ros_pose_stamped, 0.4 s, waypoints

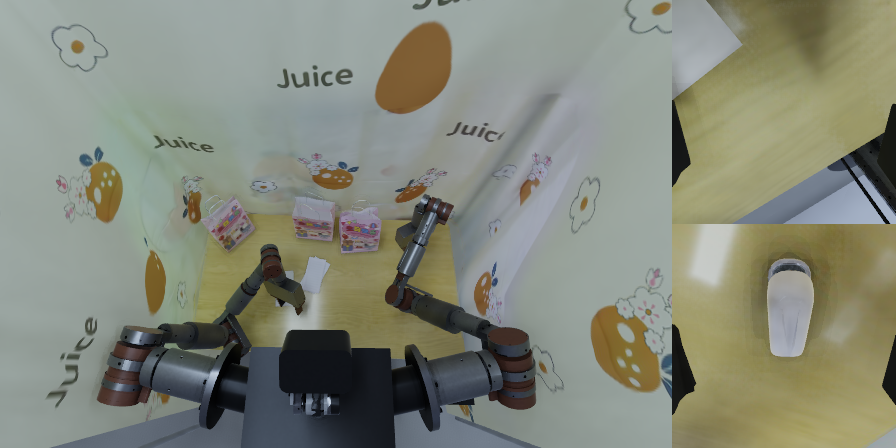R 457 -328 78, -12 -7 -99, 47 -88 1, 72. L 214 133 57, -44 -16 -89, -43 -83 36, 72. Camera 1 -24 1309, 40 0 -92, 1 -100 1
right_pose: {position: {x: 0.4572, y: -0.3284, z: 0.0783}, orientation: {x: 0.968, y: 0.240, z: -0.069, w: 0.021}}
right_gripper: {position: 0.0720}
left_pose: {position: {x: 0.2141, y: 0.1329, z: 0.0573}, orientation: {x: 0.936, y: -0.258, z: -0.195, w: 0.139}}
left_gripper: {position: 0.0720}

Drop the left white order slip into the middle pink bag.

right_pose: {position: {x: 0.4575, y: -0.3285, z: 0.0777}, orientation: {x: 0.968, y: 0.240, z: -0.069, w: 0.021}}
left_pose: {position: {x: 0.3039, y: 0.1537, z: 0.0473}, orientation: {x: 0.989, y: -0.070, z: -0.116, w: 0.056}}
left_gripper: {position: 0.0719}
